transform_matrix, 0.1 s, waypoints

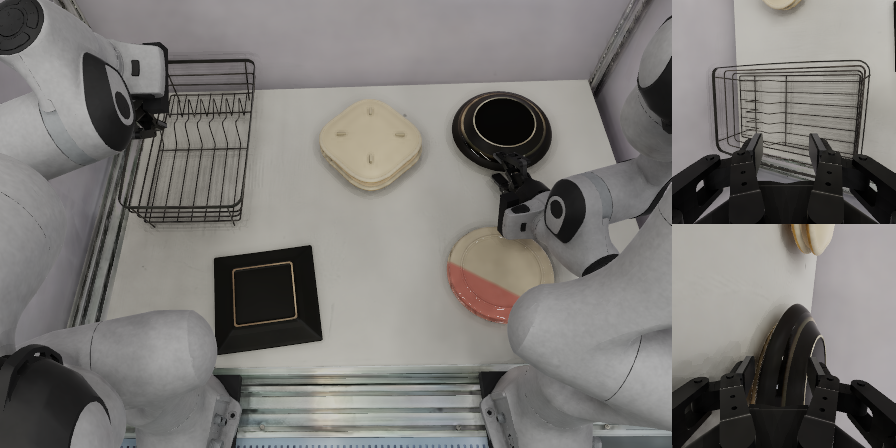R 489 -318 44, 89 29 -36, 35 9 93, 48. L 423 323 336, 44 -7 -89, -90 -1 -44, 42. Camera -154 5 973, 48 3 -87, -1 -100 -4
right matrix: -0.305 0.350 0.886 0.489 0.952 0.095 0.291 -0.318 0.018 0.932 -0.362 0.044; gripper: 0.048
left matrix: -0.023 -0.896 0.444 0.423 -0.998 -0.008 -0.069 0.323 0.066 -0.445 -0.893 0.336; gripper: 0.042

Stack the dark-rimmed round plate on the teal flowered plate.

right matrix: -0.311 0.371 0.875 0.495 0.950 0.112 0.291 -0.312 0.010 0.922 -0.387 0.054
left matrix: -0.024 -0.896 0.444 0.423 -0.998 -0.007 -0.068 0.323 0.064 -0.445 -0.893 0.336
